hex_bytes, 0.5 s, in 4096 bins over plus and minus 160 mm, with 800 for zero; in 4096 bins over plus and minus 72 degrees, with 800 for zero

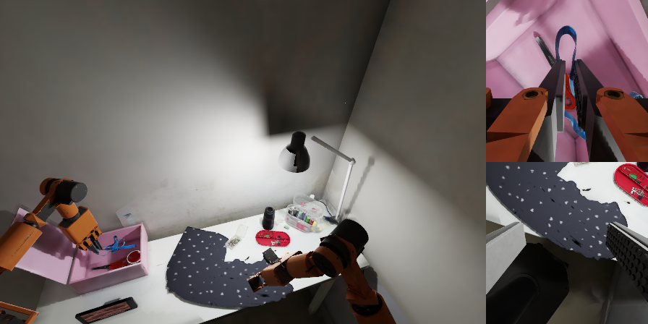R 67 671 306, -25 90 35, 83 1 56, 71. L -523 790 443, -1 100 0, 33 0 94, 7. Base. Camera 890, 1 64 77, 100 -1 0

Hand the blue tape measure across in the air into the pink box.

8008008008008008000147D8809B388037F67FFFFF800800800
